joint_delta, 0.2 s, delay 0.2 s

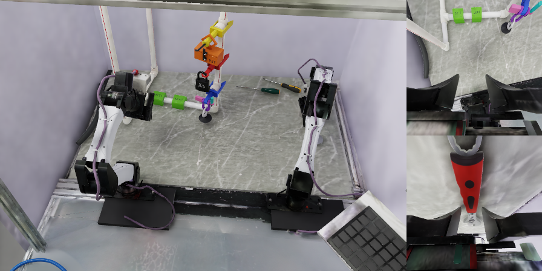R joints -13 143 123 -72 0 -17, 425 -410 13, -4 2 -100, 7 -100 -2, 56. L joints -2 44 58 -59 7 8, 201 277 232, 70 -16 -69, -23 -97 -1, 69. Camera -740 -45 1165, 67 7 -74, 9 -100 -1

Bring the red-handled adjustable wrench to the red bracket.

R501493495519500502499
